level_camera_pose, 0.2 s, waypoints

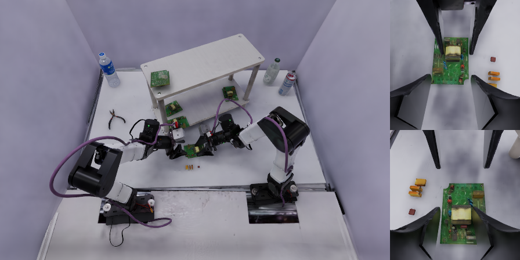R 26 905 427, -92 34 -20, -20 2 98, 44. L -37 872 423, 89 42 19, 21 -1 -98, 54. Camera 941, 1 86 51, 100 -1 0
R506726357408534480480502598044 L491718356589542519521499402054

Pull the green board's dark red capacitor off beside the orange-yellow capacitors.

R508725359406527481480500598044
